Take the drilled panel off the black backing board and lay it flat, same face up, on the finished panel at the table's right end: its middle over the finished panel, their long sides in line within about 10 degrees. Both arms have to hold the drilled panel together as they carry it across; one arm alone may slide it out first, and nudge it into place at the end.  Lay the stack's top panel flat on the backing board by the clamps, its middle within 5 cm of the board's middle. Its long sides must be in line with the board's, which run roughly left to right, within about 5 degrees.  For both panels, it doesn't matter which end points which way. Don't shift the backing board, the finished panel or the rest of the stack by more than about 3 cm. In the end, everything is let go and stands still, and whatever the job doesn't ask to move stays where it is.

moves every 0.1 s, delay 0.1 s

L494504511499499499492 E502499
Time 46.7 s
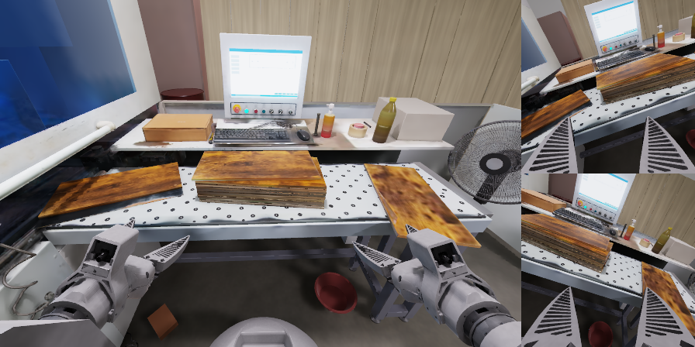C531 R572600340501539592593467513119e550561180 L440596340499534594595529491119e390538198 E500533

L488509522497497498491
L484509531497496499480
L481507534498496499485
L480505535498496499494
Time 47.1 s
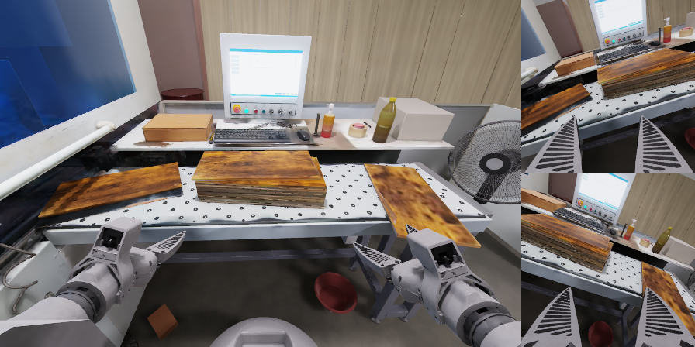C531 R572600340501539592593467513119e550561180 L435602348496540592597525493094e389545204 E500533

L479506535498496499486
L479505536498496499486
L480506534498495499493
L481507533497495498486
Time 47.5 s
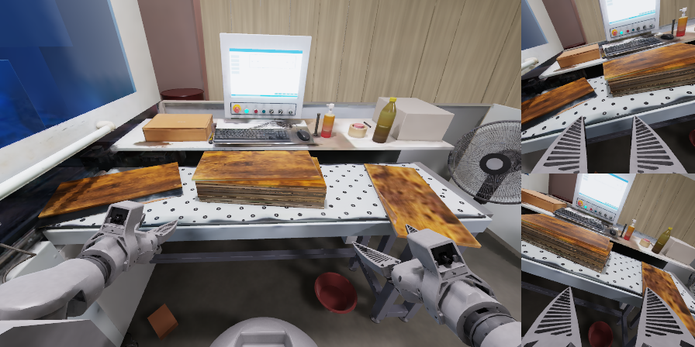C531 R572600340501539592593467513119e550561180 L428606360492544589598522497078e388554215 E500533

L481508534497495498486
L480507534497495498494
L480508534496494498488
L479509534495494498487
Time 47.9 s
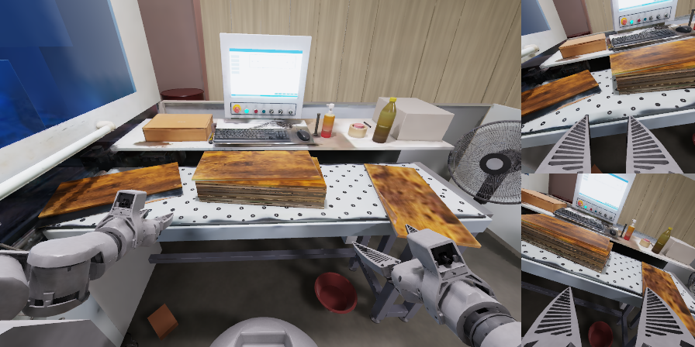C531 R572600340501539592593467513119e550561180 L421613372489551585598517503057e387560228 E500533

L480507534496494498494
L480508533495493497488
L480510533494492496488
L479508534495492497494
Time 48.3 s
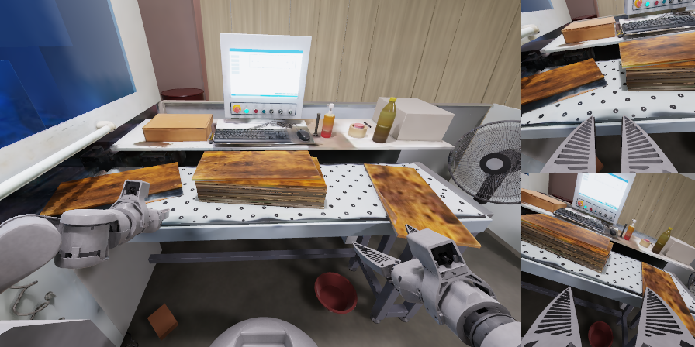C531 R572600340501539592593467513119e550561180 L415619383484560579599513510036e388565243 E500533

L481510533494491496491e513517541
L482512532493490495491e516517544
L487510528494492495495
L486510528493492495491
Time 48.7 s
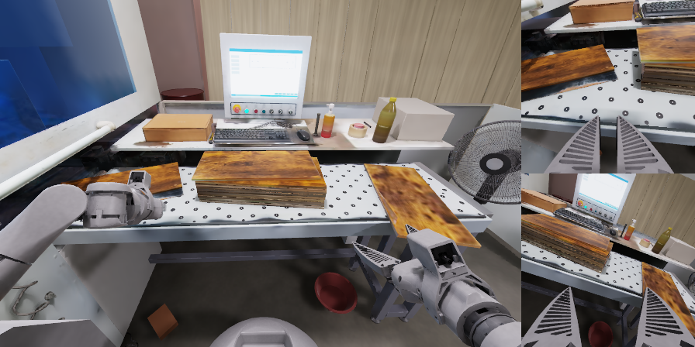C531 R572600340501539592593467513119e550561180 L408625393480568570598508520027e392570260 E500533

L484515528492491494491
L487509525494492495500
L488510524493492496492
L489513524492492495492
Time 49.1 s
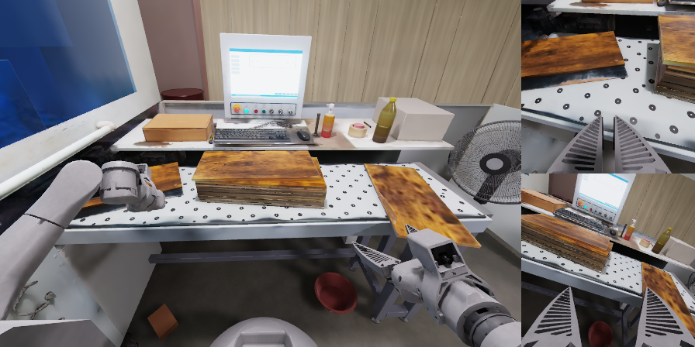C531 R572600340501539592593467513119e550561180 L402633402477577560595504531013e396569274 E500533

L489510524494492495500
L494503515497495497500
L495504511497496498492e501486518
L494507510496496498492e501484519
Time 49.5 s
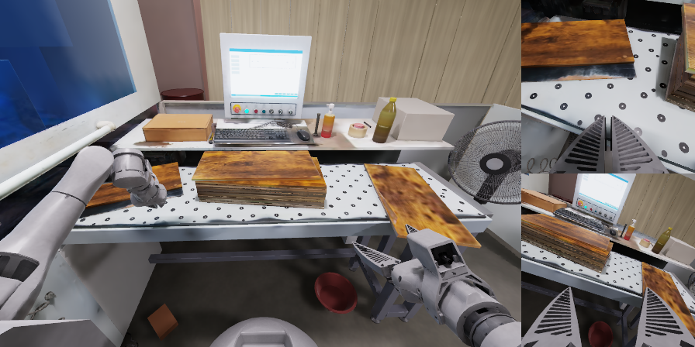C531 R572600340501539592593467513119e550561180 L401637408478582552593501537000e399566285 E500533

L488502512497495499500
L493501511498497499500
L497502509498498498500
L499502508
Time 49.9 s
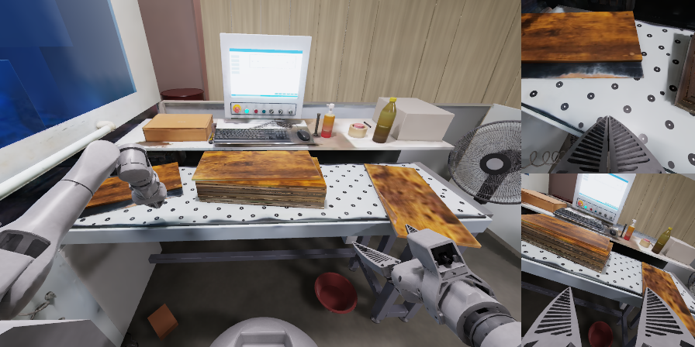C531 R572600340501539592593467513119e550561180 L396639411476585548591501542000e400562291 E500533

L500502506499499499500
L501503505499499499500
L500503505499499499500
L500502506499499498500e501489509
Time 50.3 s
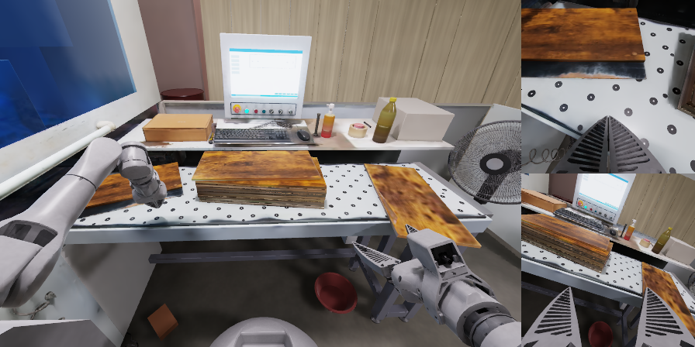C531 R572600340501539592593467513119e550561180 L395640412476586546590501544000e401559294 E500533

L501501505e500490508
L498497504
L500499502
L502500502
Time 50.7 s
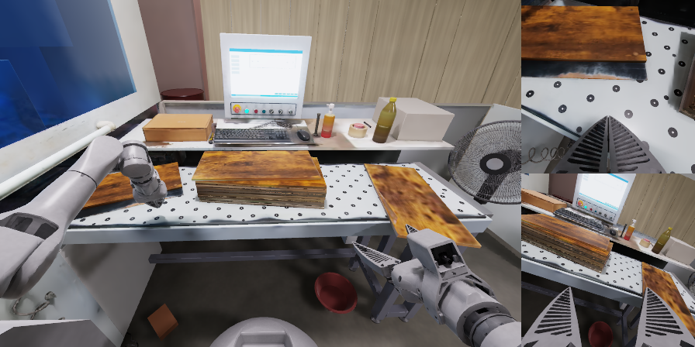C531 R572600340501539592593467513119e550561180 L395641413477586545590501544000e401557296 E500533

L501500501
hold
B504503500
B509505500
B513507500
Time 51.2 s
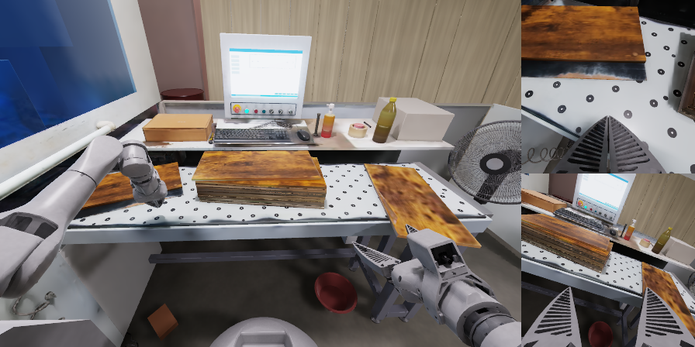C531 R572600340501539592593467513119e550561180 L395640414477586545590500544000e401557296 E500533

B517509500
B519511500
B519511500
B520511500
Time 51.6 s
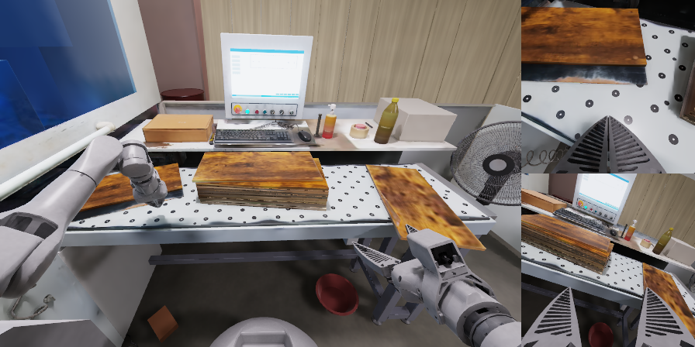C531 R572600340501539592593467513119e550561180 L395640414478586545590500544000e401557296 E500533

B519511500
B519511500
B519512500
B519512500
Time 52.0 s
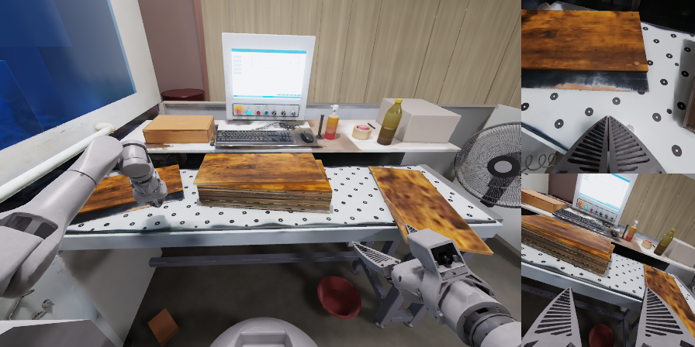C531 R572600340501539592593467513119e550561180 L395640414478586545590500544000e401557296 E500533

B520512500
B520512500
B520511500
B520511500
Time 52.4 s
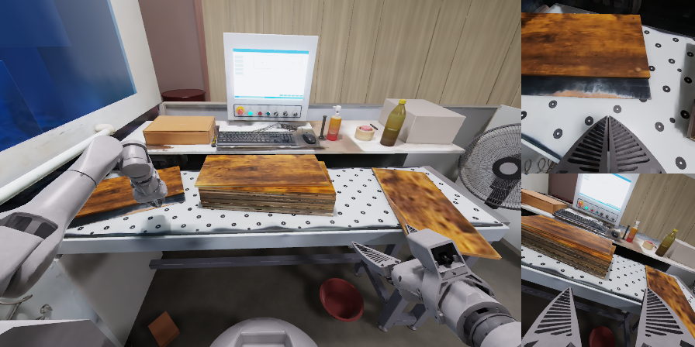C531 R572600340501539592593467513119e550561180 L395640414478586545590500544000e401557296 E500533

B519511500
B519511500
B519512500
B519512500
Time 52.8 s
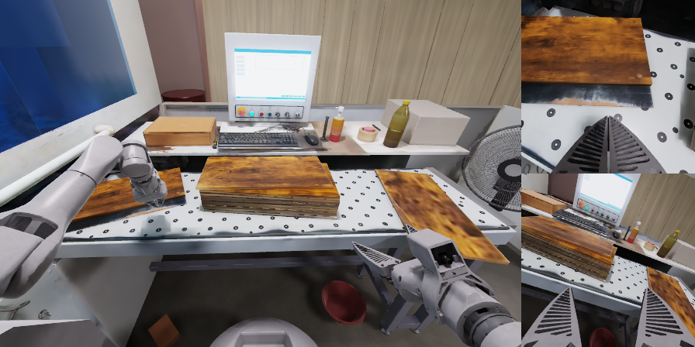C531 R572600340501539592593467513119e550561180 L395640414478586545590500544000e401557296 E500533

B520512500
B520511500
B520511500
B520511499
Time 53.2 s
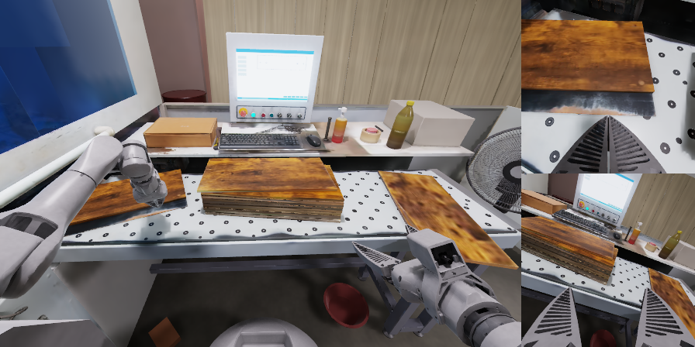C531 R572600340501539592593467513119e550561180 L395640414478586545590500544000e401557296 E500533

B519511500
B519512500
B519512500
B519512500
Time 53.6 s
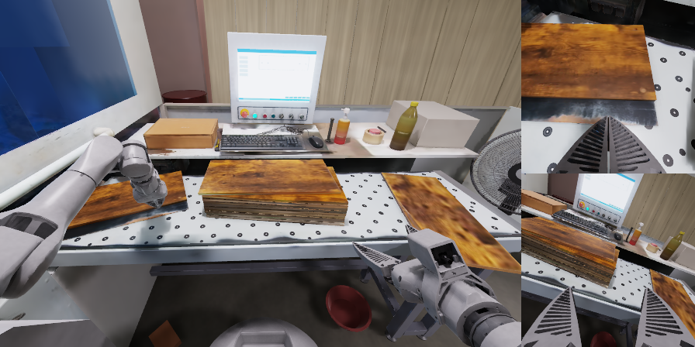C531 R572600340501539592593467513119e550561180 L395640414478586545590500544000e401557296 E500533

B519511500
B520511500
B520511500
B520511499
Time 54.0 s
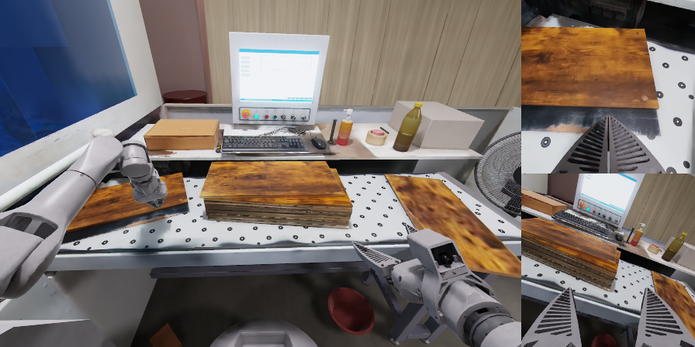C531 R572600340501539592593467513119e550561180 L395640414478586545590500544000e401557296 E500533

B520512499
B519512500
B519512500
B519512500
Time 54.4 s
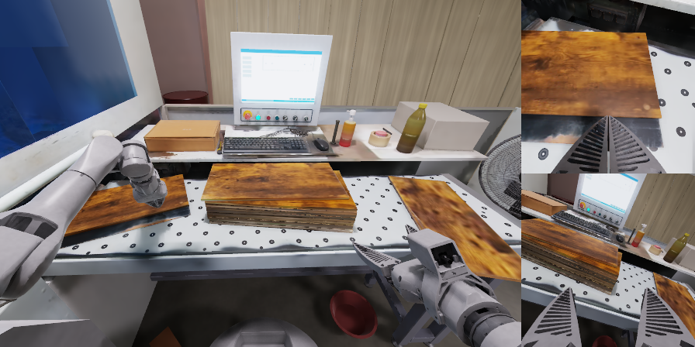C531 R572600340501539592593467513119e550561180 L395640414478586545590500544000e401557296 E500533

B519511500
B519511500
B520511500
B520511500
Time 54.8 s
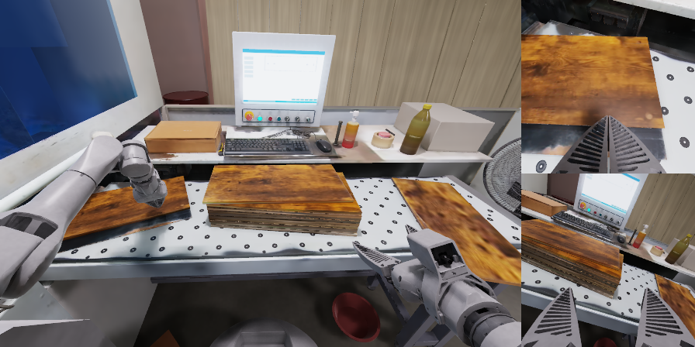C531 R572600340501539592593467513119e550561180 L395640414478586545590500544000e401557296 E500533

B520511500
B520512500
B519512500
B519512500
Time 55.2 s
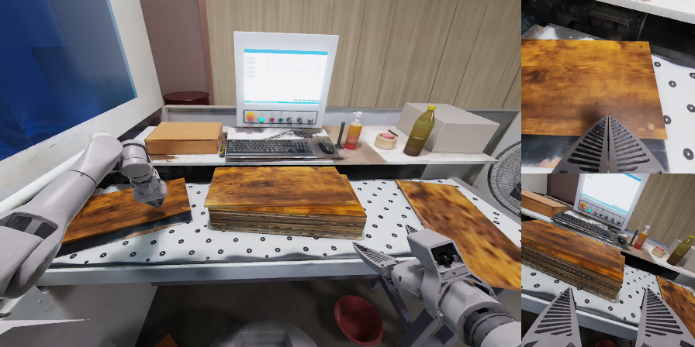C531 R572600340501539592593467513119e550561180 L395640414478586545590500544000e401557296 E500533

B519512500
B519511500
B519511500
B520511500
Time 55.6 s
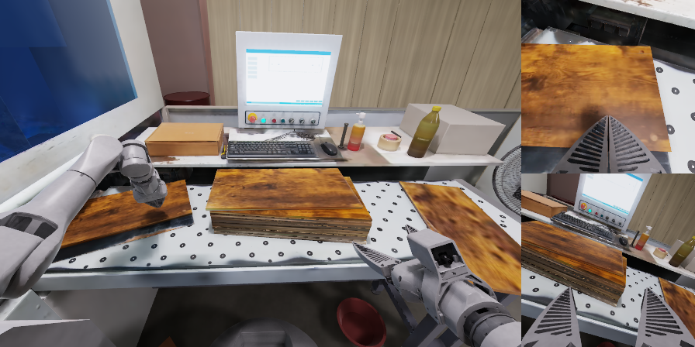C531 R572600340501539592593467513119e550561180 L395640414478586545590500544000e401557296 E500533

B520511500
B520511500
B520512500
B519512500
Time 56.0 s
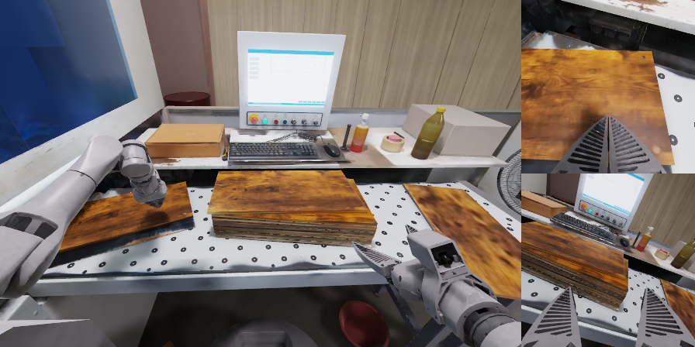C531 R572600340501539592593467513119e550561180 L395640414478586545590500544000e401557296 E500533

B519512500
B519512500
B519511500
B519511500
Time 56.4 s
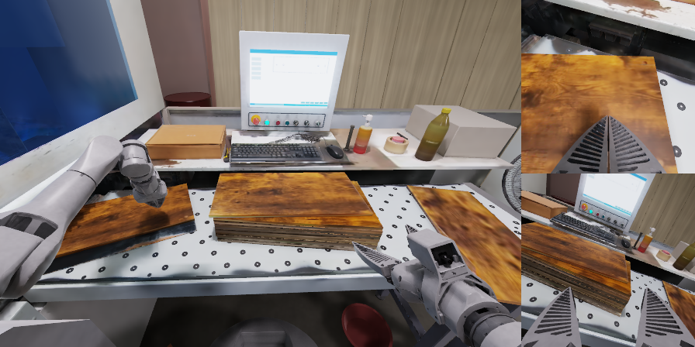C531 R572600340501539592593467513119e550561180 L395640414478586545590500544000e401557296 E500533

B519511500
B520511500
B520511499
B520511499
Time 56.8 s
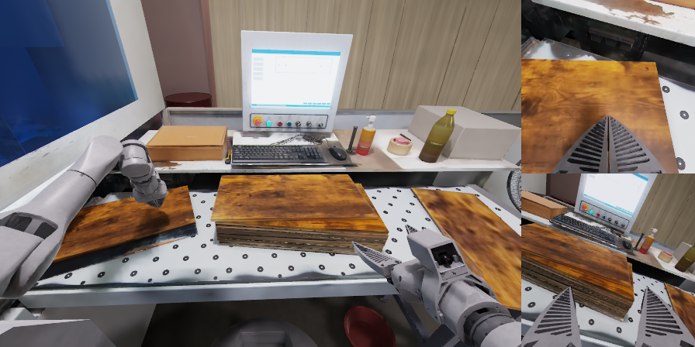C531 R572600340501539592593467513119e550561180 L395640414478586545590500544000e401557296 E500533

B520512500
B519512500
B519512500
B519512500
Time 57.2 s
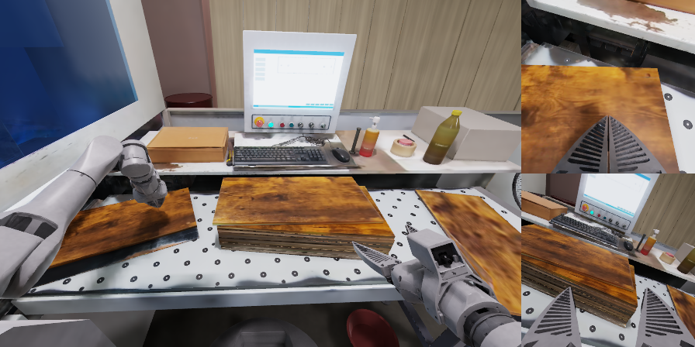C531 R572600340501539592593467513119e550561180 L395640414478586545590500544000e401557296 E500533

B519511500
B519511500
B520511500
B520511500
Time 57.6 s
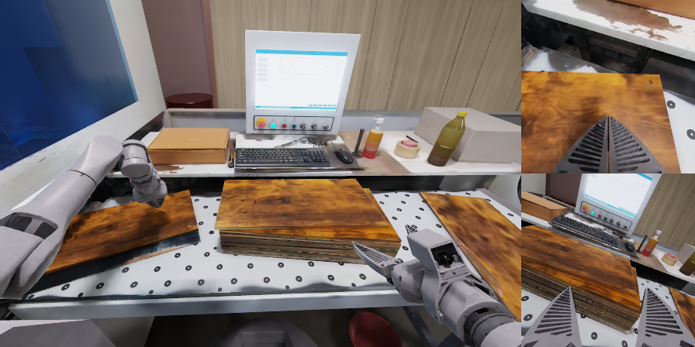C531 R572600340501539592593467513119e550561180 L395640414478586545590500544000e401557296 E500533

B520512500
B520512500
B519512500
B519511500
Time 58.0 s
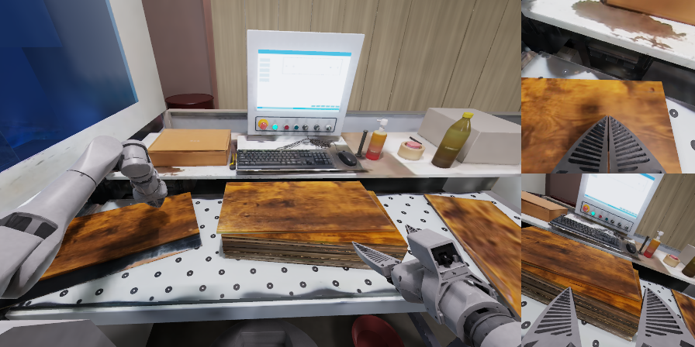C531 R572600340501539592593467513119e550561180 L395640414478586545590500544000e401557296 E500533

B519511500
B519511499
B519511499
B520512500
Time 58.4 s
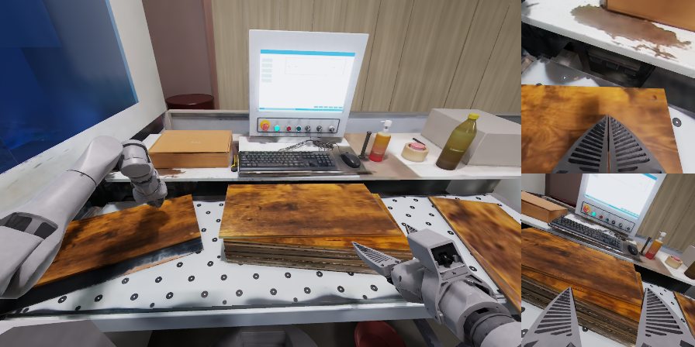C531 R572600340501539592593467513119e550561180 L395640414478586545590500544000e401557296 E500533

B520512500
B520512500
B520512500
B519511499
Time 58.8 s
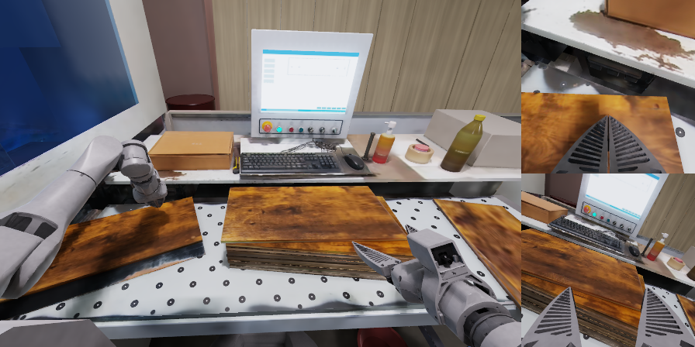C531 R572600340501539592593467513119e550561180 L395640414478586545590500544000e401557296 E500533

B519511499
B519511500
B519511500
B519511500
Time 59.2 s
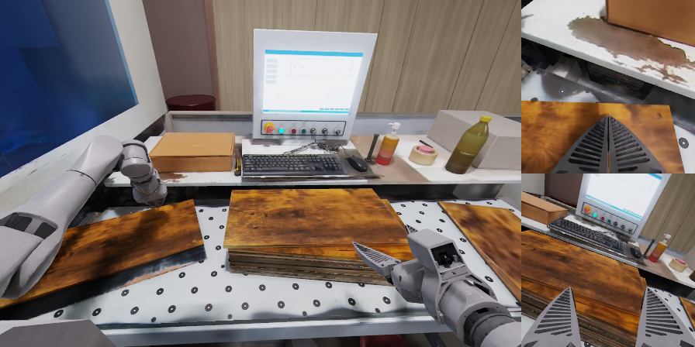C531 R572600340501539592593467513119e550561180 L395640414478586545590500544000e401557296 E500533

B519512500
B520512499
B520512500
B520511500
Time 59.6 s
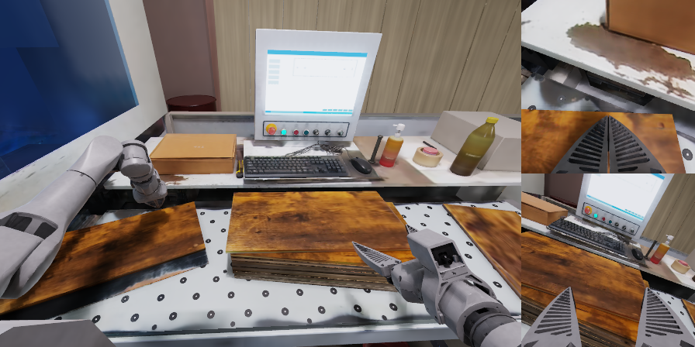C531 R572600340501539592593467513119e550561180 L395640414478586545590500544000e401557296 E500533

B515509499
B511507500
B506504500
hold
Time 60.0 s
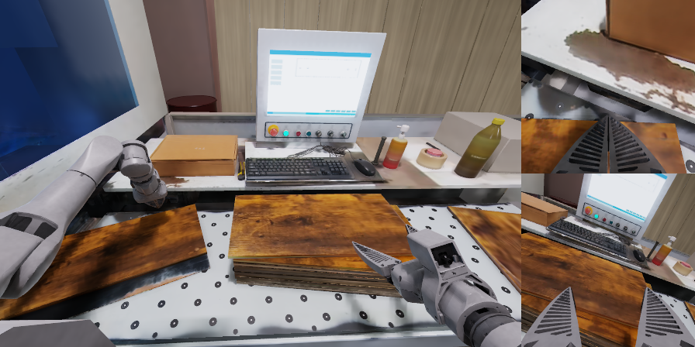C531 R572600340501539592593467513119e550561180 L395640414478586545590500544000e401557296 E500533

hold
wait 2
L505506500
L508510500
L510513499
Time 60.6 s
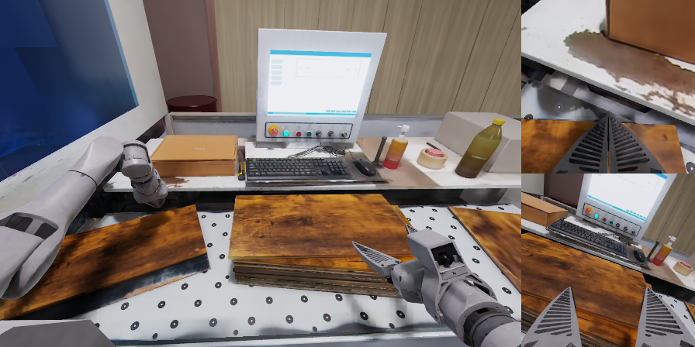C531 R572600340501539592593467513119e550561180 L396642414477586545590500545000e401558296 E500533

L507508499
L506507499
L505507500
L506507500
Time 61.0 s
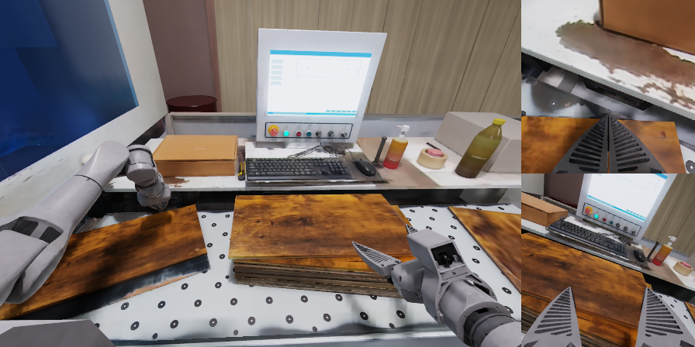C531 R572600340501539592593467513119e550561180 L399644414477586545590500544000e402559296 E500533

L505507499
L504507499
L504507499
L504506499
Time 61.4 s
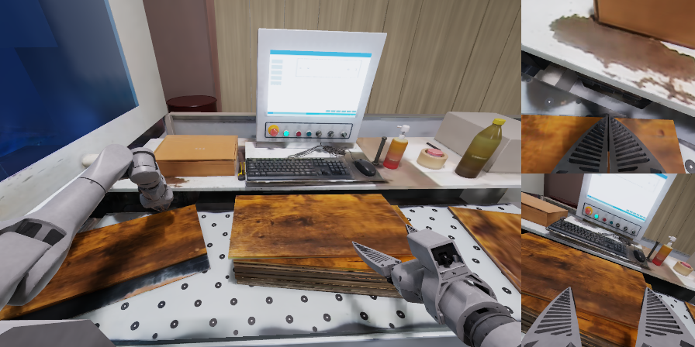C531 R572600340501539592593467513119e550561180 L400646414478586546590500544000e403560296 E500533

L503506499
L502504499
L501503499
L501502499
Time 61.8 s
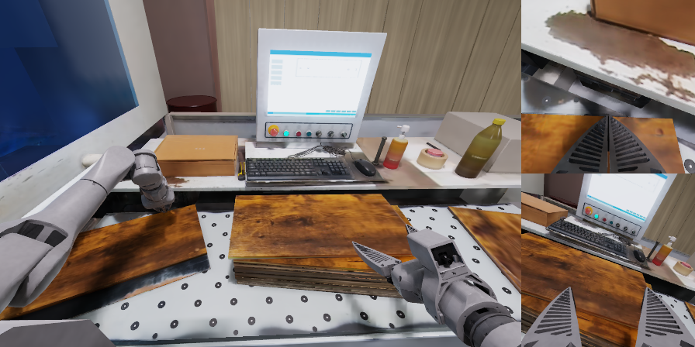C531 R572600340501539592593467513119e550561180 L401647414478586545590500544000e403560296 E500533

L501502499
L501502499
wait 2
L499502500
L499503500
L500504500
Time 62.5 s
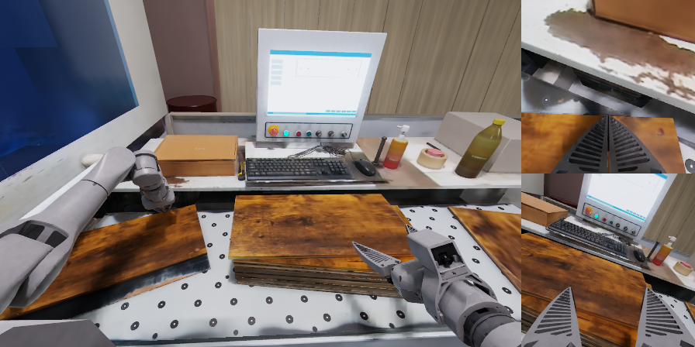C531 R572600340501539592593467513119e550561180 L401648414477586545590500544000e404561296 E500533

L501504500
L501504500
L501504499
L500504499
